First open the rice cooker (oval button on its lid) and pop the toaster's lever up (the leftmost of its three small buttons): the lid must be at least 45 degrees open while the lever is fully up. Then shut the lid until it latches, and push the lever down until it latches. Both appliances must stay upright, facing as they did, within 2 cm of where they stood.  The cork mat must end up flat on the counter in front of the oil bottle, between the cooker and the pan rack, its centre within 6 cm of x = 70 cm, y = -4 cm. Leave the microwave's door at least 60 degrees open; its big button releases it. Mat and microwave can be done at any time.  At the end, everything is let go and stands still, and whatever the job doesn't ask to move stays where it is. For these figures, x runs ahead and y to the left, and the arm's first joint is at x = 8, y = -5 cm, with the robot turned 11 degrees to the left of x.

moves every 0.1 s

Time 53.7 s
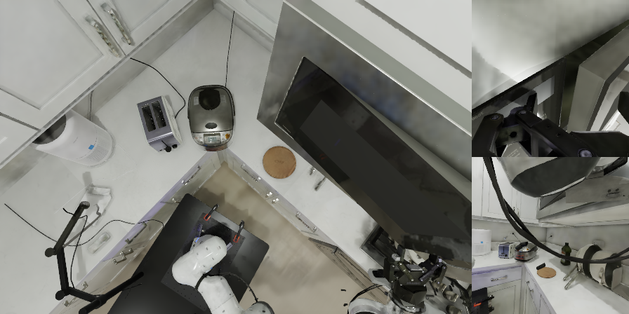C577 R623665231503455589400500503085e519752149

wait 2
R501500502
R502500502
R502500502
R494498502501501501500
R487495502501503501500
R482494508501503501500
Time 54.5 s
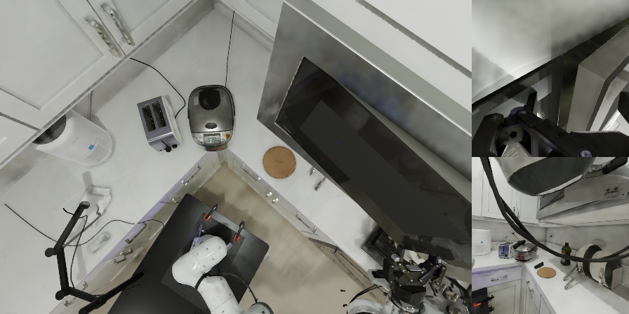C577 R621664232503455589400500504085e518751148

R478494512
R480496514
R483498515
R486499514
R488499514
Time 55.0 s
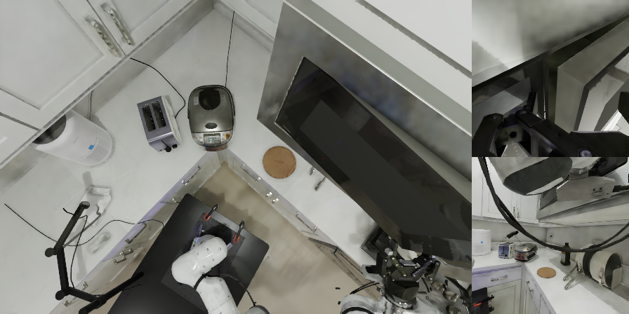C577 R617662235506456590400499506085e515751145

R488499517
R487499520
R487499520502498500500
R487499520502497500500
R481499516501497499500
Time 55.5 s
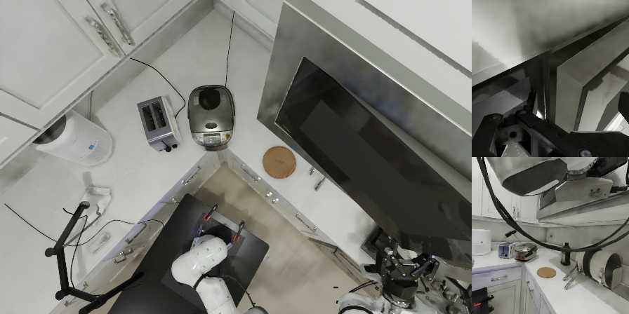C577 R617662235508455589400498508085e514751144

R475498512501496499500
R464498503501496499500
R457498493501497499500
R454499476
R449500466
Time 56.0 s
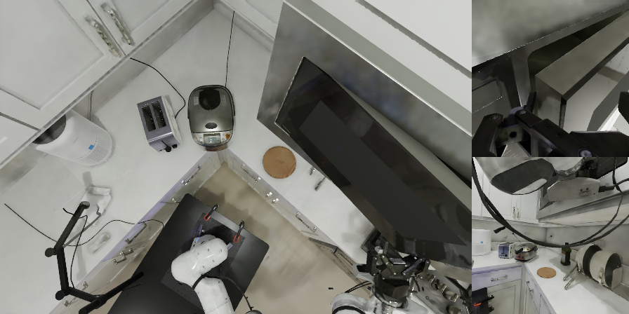C577 R609661235506457590400500507085e510751141

R449500467503498500500
R448500469503498501500
R448500471503497501500
R447500471503497501500
R458501478503497501500e466512480
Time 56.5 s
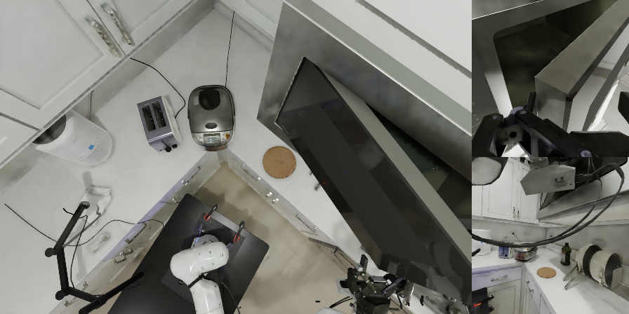C577 R594661225506457590400500507085e497754132

R456501478503497501500e463511481
R453501478503497501500
R447501476502498499500
R454501479502498499500
R450501479502497499500
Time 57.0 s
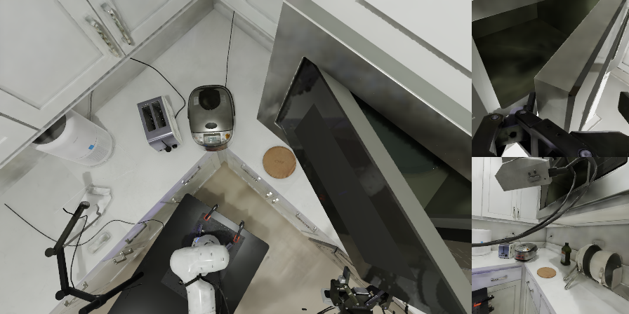C577 R582661218507456590400499507085e485755126

R448501479502496500500e457512487
R443501478503495500500e453512488
R452502482502496500500
R450502484501497499500
R447502485501497499500
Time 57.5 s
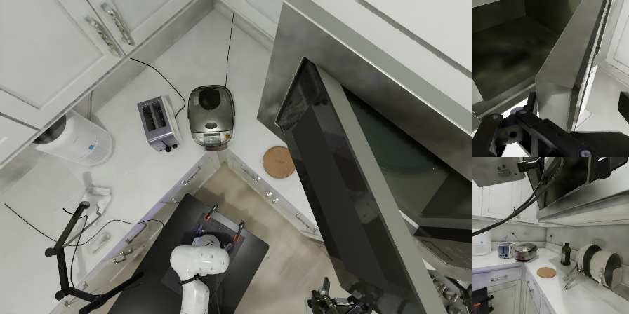C577 R569661212505456590400499505085e472756123

R442501484502495499500e454513494
R450501486502495500500e459509496
R448502486502496500500
R447502488501496500500
R441501488501495499500
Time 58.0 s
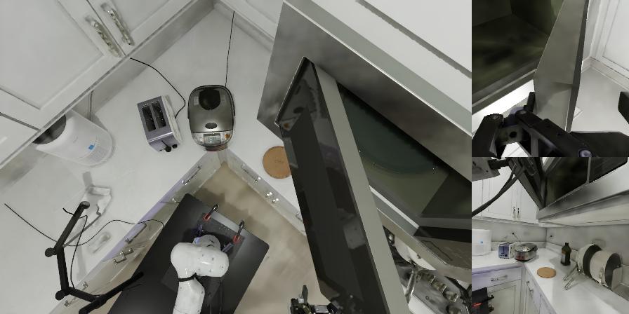C577 R555660208503456590400499502085e459757122

R450502490502495500500e458508502
R447502491502495500500e454507505
R446503492502495500500
R442503494501496499500
R452502495501497499500e456506509
